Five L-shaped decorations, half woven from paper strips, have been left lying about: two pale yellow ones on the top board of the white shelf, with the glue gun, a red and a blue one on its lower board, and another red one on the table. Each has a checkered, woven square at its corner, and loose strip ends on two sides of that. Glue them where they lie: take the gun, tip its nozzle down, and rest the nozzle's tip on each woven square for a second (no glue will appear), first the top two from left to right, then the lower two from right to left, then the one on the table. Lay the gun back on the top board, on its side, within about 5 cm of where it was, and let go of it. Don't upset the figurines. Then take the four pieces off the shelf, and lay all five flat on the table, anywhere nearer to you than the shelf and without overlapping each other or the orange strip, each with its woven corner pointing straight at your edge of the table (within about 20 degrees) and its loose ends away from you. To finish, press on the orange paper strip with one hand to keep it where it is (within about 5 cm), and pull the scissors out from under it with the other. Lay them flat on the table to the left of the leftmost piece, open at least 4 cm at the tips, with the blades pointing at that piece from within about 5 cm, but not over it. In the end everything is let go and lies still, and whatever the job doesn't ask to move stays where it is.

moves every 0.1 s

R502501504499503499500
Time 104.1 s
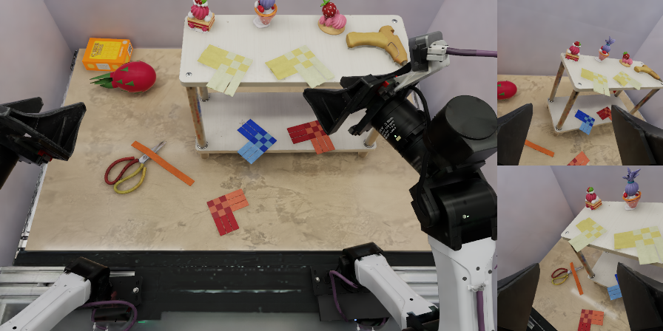C563 R535613346442496581575536556087 L436609333531491594589467467086

R504503507498505499500
R510506516497512497500
R517507525496518496500
R523508532495524494500
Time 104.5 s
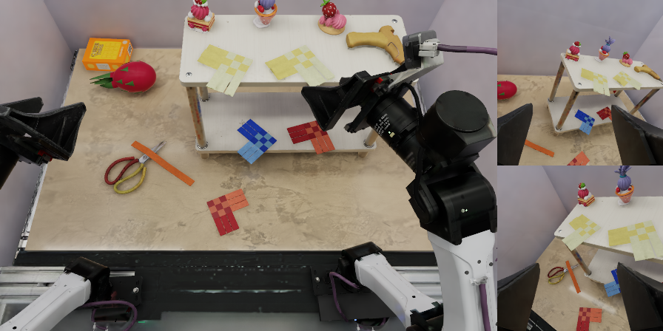C563 R536616350447502585579537549087 L436609333531491594589467467086

R528507535495528493500
R531504535496531492500
R533502532497532492500
R535500530498533492500
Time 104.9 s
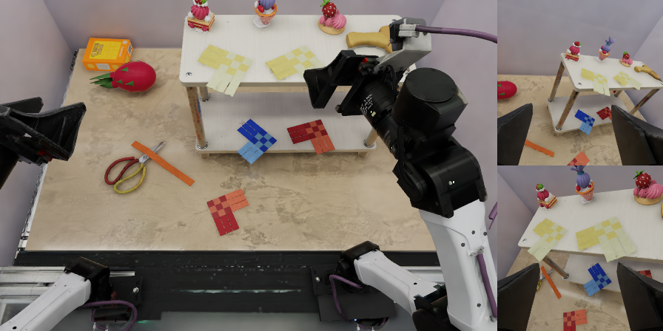C563 R540621360468513594590534526087 L436609333531491594589467467086

R536499529498533492500
R536498528498533492495
R536498527498533492495
R535499525498533492494
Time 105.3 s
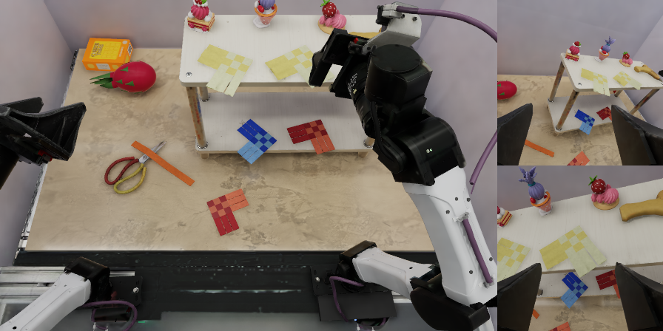C563 R546626371496521598597525498082 L436609333531491594589467467086

R533501524498532492500
R533497520499532493500
R533496520500532494500
R532497520500532494500
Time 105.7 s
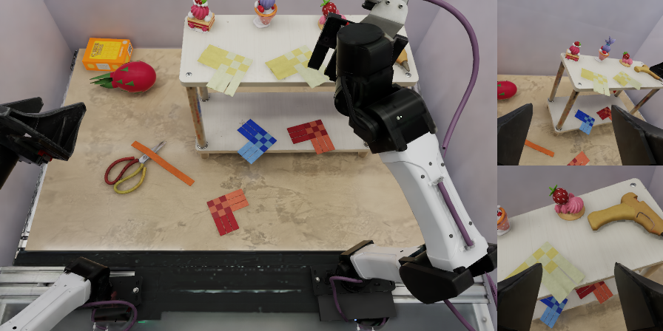C563 R552629380523525594595515472081 L436609333531491594589467467086

R531499519500532494500
R531500518500533493500
R531500517501533493500
R531500516502533492495
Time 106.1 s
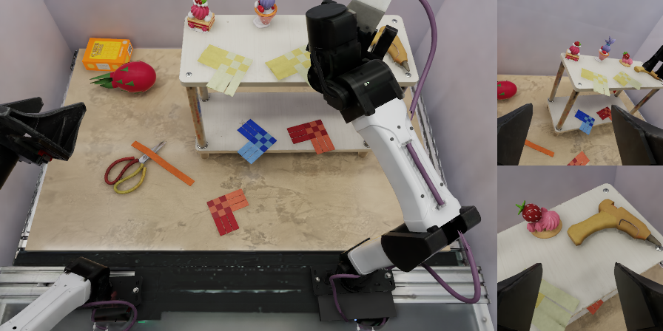C563 R556633389548526584586506449080 L436609333531491594589467467086

R532501516502532491495
R530502514503530491500
R526502511503526492500
R521499505504520493500
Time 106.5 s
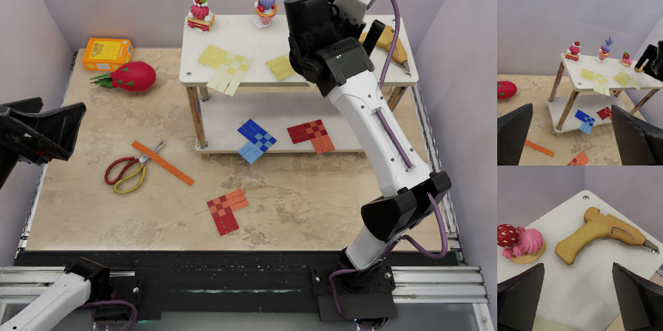C563 R561638396567522570573498431077 L436609333531491594589467467086

R515497501504515495500
R512495499505511497500
R509495499505509498500
R507497500504508498500
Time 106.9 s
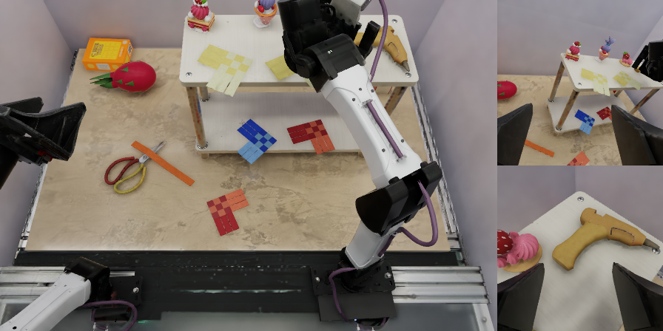C563 R562640398572520566568497427077 L436609333531491594589467467086

R506498501504507498500
R505499502504507498500
R504499502504506499500
R504499501504506499500
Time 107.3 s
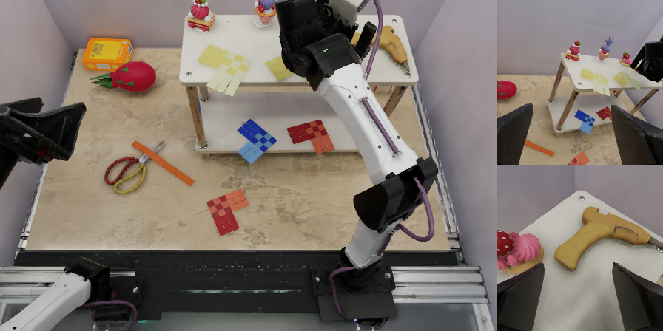C563 R561642399573520565567497426077 L436609333531491594589467467086

R504498500503505499500
R505496499503505498500
R506494497503505498500
R506494497503505498500
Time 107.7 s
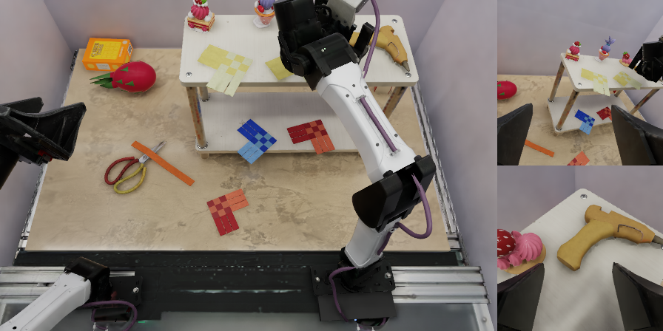C563 R561642400573520565567498426077 L436609333531491594589467467086

R506494497503505498500
R506494497503505498500
R505495497503504498500
R504496498502503499500
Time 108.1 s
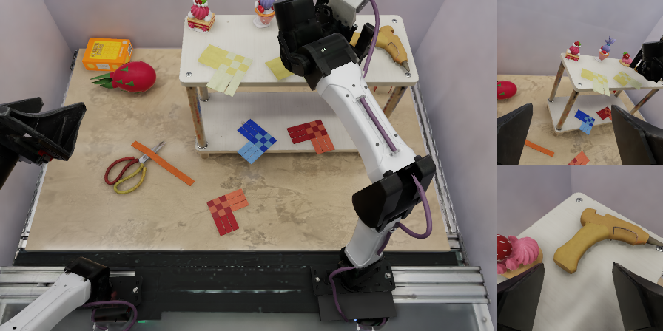C563 R562641399576517563564498423077 L436609333531491594589467467086

R502498499
hold
hold
hold
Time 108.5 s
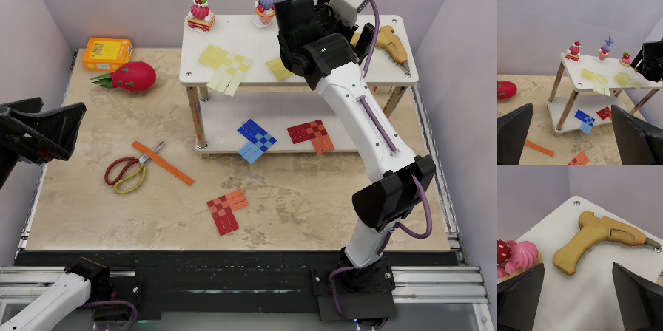C563 R562641399577516562563499423077 L436609333531491594589467467086

hold
R501503501
R501506501
R503511502
R505516504
R507515505
R508508505502500501500
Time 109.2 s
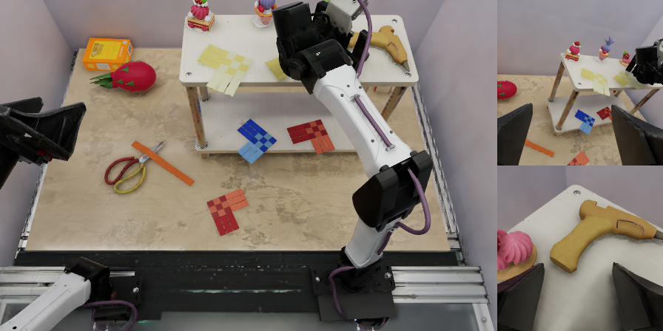C563 R563648401578517560562495422076 L436609333531491594589467467086

R509501505504499502500
R509499505503498502500
R508498503502497502500
R507498503500497502500
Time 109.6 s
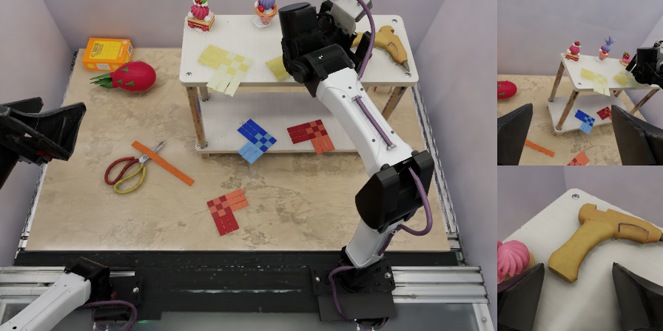C563 R566649403579515560560499420076 L436609333531491594589467467086

R506499504499496501500
R507499504499496501500
R505499503499496501500
R505499502499496501500
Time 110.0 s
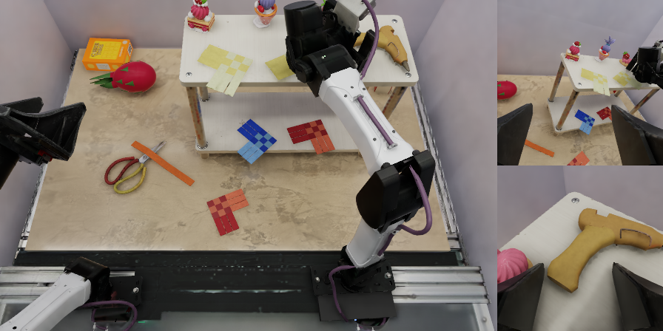C563 R568649404579515559560500420076 L436609333531491594589467467086

R505499502498496501500
R504500501498496501500
R503499500498496501500
R501500500498495501500
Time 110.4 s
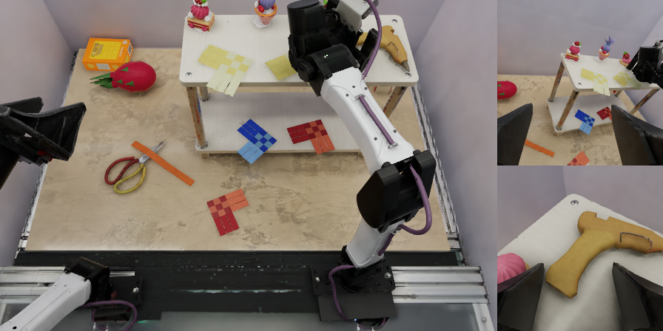C563 R569649405579515559560500420076 L436609333531491594589467467086

R500499499499495501500
R500500499499495501500
R500500499498496501500
R500500499498496501500
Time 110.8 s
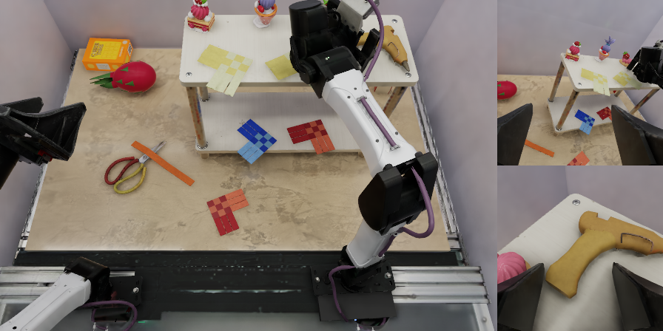C563 R569649405578515561562500421076 L436609333531491594589467467086

hold
hold
hold
hold
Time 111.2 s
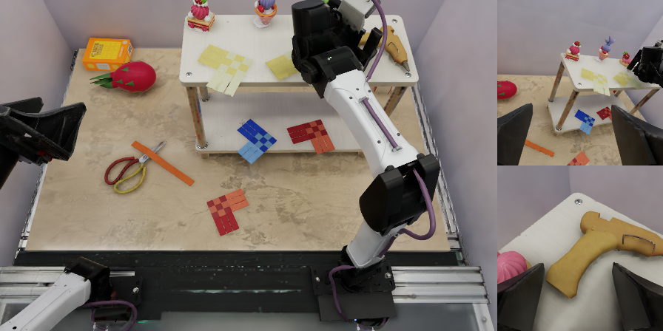C563 R569649405576517563563500423076 L436609333531491594589467467086

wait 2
R500500496
R500500493
R499500488
R499500484
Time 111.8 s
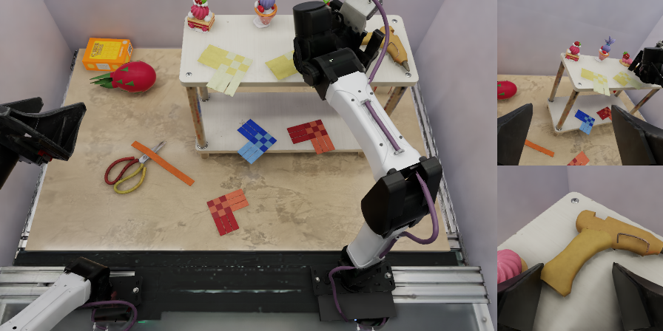C563 R569649403576517563564499423076 L436609333531491594589467467086

R498500482
R498500481
R498500482
R498500484
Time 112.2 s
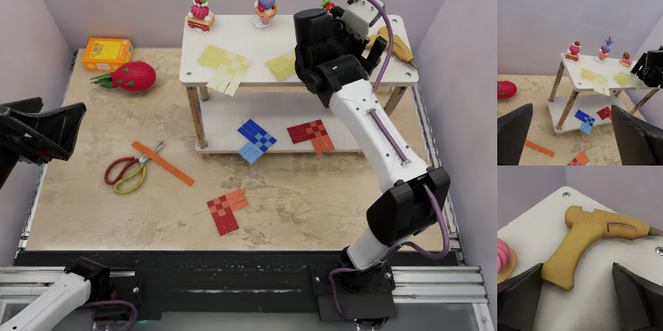C563 R569649398575518563565499424076 L436609333531491594589467467086

R499500488501503499500
R500499492501503499500
R501499497502503499500
R502500499502503499500
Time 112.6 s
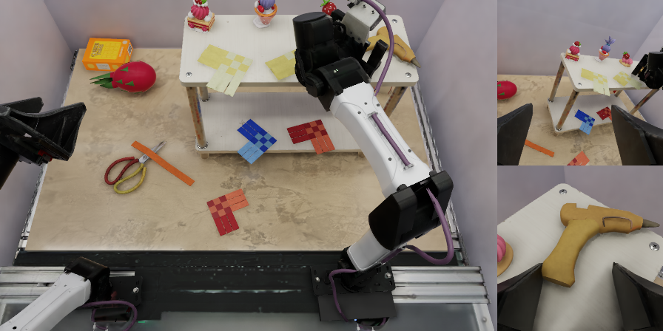C563 R569649396575518564565499424076 L436609333531491594589467467086

R505500503501503499500
R508500507501503499500
R510500511501503499500
R512500514501502499500
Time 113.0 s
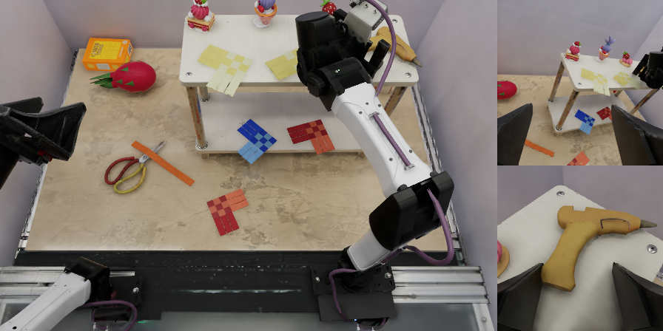C563 R571648396576518563564498423076 L436609333531491594589467467086

R509501514
R504502515
R502502516
R502501517
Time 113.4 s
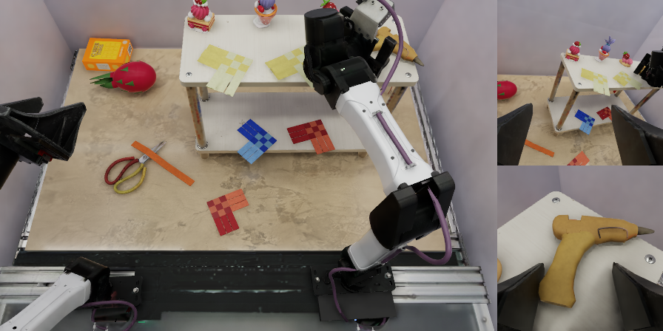C563 R574648398576518562563497423076 L436609333531491594589467467086

R502502516
R502503517
R501503518
R500504516
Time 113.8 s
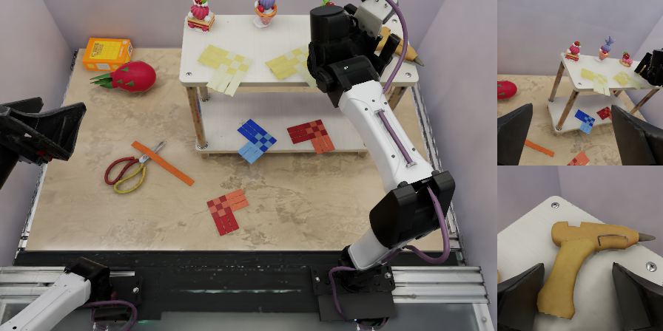C563 R576648399577518562563497423076 L436609333531491594589467467086

R498504515
R497502513503500500500
R497502512503501500500
R497503512503501501500
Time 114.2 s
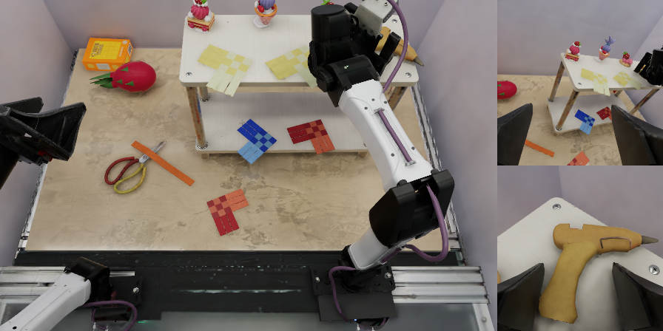C563 R576648400576517562564497423076 L436609333531491594589467467086

R497503511
R498503509
R498501506
R499501504
